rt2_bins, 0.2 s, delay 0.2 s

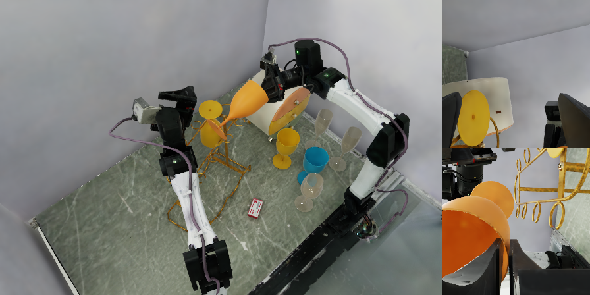R 390 -159 407, 46 87 -15, 5 -19 -98, 4. L 513 16 423, 83 -55 -9, -12 -32 94, 86. Camera -65 369 1153, 43 -37 -82, -65 -76 0

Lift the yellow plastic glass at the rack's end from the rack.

0 109 131 116 111 124 134 255 126 125 125 144 121 123 0
